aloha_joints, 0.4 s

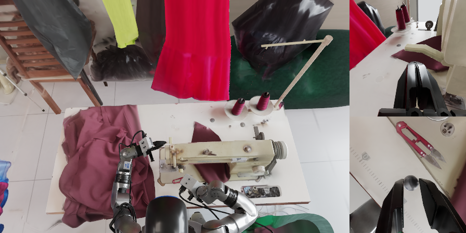R joints -35 -52 26 -40 102 80 -43, 186 -87 48, 27 33 -90, 80 -60 2, 20. L joints -52 30 -12 29 -20 7 -60, 378 28 135, 33 -93 -17, -94 -32 -9, 0. Camera 19 -19 1122, 44 -1 -90, -4 -100 -1
[-0.906, 0.532, -0.206, 0.500, -0.356, 0.124, -1.047, 0.00, -0.614, -0.905, 0.447, -0.707, 1.775, 1.399, -0.749, 0.24]

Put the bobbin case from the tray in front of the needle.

[-0.906, 0.532, -0.206, 0.500, -0.356, 0.124, -1.047, 0.00, -0.866, -0.707, 0.763, -0.562, 1.856, 1.323, -0.906, 0.16]
